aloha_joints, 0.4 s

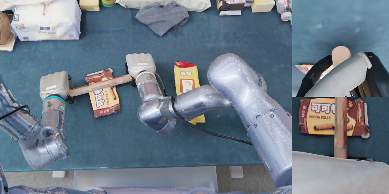R joints 87 -116 16 -69 5 64 -36, 422 63 20, -15 48 -86, 95 32 1, 21, tips -22 100 107, -46 124 132, -43 84 83, -61 79 77, -73 80 61. L joints -60 -99 11 -98 6 91 16, 362 243 17, 17 -46 -87, 95 32 2, 19, tips 13 99 112, 34 122 139, 29 76 82, 46 81 73, 59 83 56. Camera 0 4 849, 40 1 -92, 2 -100 0
[-1.048, -1.732, 0.185, -1.715, 0.107, 1.597, 0.284, 0.19, 0.013, 0.099, 0.112, 0.034, 0.122, 0.139, 0.029, 0.076, 0.082, 0.046, 0.081, 0.073, 0.059, 0.083, 0.056, 1.517, -2.022, 0.276, -1.208, 0.079, 1.117, -0.623, 0.21, -0.022, 0.100, 0.107, -0.046, 0.124, 0.132, -0.043, 0.084, 0.083, -0.061, 0.079, 0.077, -0.073, 0.080, 0.061]

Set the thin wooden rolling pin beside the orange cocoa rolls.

[-1.080, -1.668, 0.164, -1.741, 0.081, 1.535, 0.292, 0.00, 0.013, 0.098, 0.113, 0.034, 0.121, 0.139, 0.029, 0.076, 0.082, 0.046, 0.081, 0.073, 0.059, 0.083, 0.056, 1.543, -1.981, 0.299, -1.189, 0.136, 1.060, -0.664, 0.00, -0.022, 0.100, 0.108, -0.046, 0.123, 0.132, -0.043, 0.084, 0.083, -0.061, 0.079, 0.077, -0.073, 0.080, 0.061]
